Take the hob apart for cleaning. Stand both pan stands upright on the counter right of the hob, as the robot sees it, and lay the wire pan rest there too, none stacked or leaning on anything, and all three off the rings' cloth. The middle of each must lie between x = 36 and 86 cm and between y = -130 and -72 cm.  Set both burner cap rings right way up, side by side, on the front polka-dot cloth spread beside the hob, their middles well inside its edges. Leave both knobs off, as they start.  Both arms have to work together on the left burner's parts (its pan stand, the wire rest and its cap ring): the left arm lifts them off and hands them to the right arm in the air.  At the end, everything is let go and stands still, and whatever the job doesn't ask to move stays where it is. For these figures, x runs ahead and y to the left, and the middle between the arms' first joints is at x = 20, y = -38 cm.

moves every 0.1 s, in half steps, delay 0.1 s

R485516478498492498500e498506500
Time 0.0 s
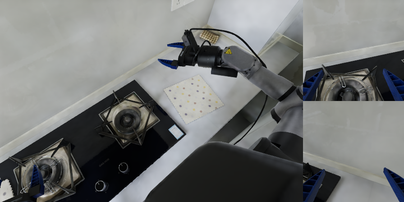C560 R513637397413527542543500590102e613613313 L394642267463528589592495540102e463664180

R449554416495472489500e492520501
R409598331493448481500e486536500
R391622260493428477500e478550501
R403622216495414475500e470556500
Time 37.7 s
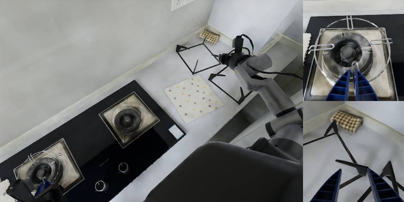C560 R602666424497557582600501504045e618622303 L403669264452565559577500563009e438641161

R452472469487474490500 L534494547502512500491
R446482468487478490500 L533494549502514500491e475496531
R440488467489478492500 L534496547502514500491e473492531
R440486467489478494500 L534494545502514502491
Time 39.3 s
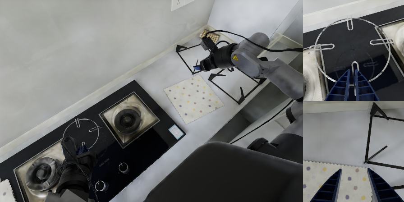C560 R555657394464579550579497562045e620605308 L432669297475565572594500533009e429644189

R441490457496478499500 L538494542502514502491
R443490460496478499500 L540494542502514500491
R443490458498478500500 L540494542502512500491
R444490456498478502500 L542494542500512500491e492488545
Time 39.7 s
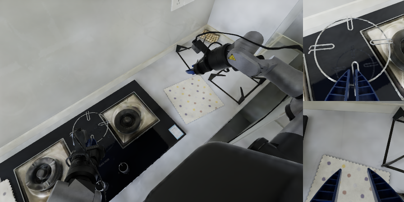C560 R545655387458580543570499572045e619604309 L439669304481565574597499526009e428643195

R444490456498478502500 L540494542500514500491e490484545
R446490456498478502500 L538492542502514502491
R444490454500478502500 L541494540502512502491
R446490454499478504500 L542492542502514500491
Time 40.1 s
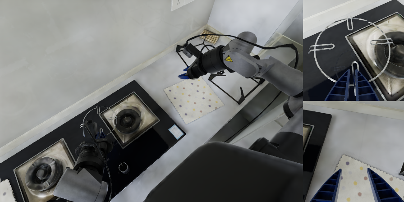C560 R532653376449579534556501583045e617603311 L448670312488565575599500516009e429643204

R444490454499476504500 L539492540502512500491
R446490454501478504500 L537494536502512500491
R446490452503478507500e493512507 L536494533502512502491e497484536
R447492450501478506500 L532494531500510502491e495482536
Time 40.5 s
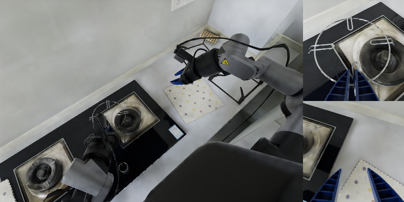C560 R522652367442577526543502590045e616604313 L454670318494565576600500508009e430642210

R447492450501478508500 L530492529500510502491
R447490450503478508500 L531492527502508500491
R449492448503478508500 L527494524502508500491
R449492448503478508500 L523494523502508500491
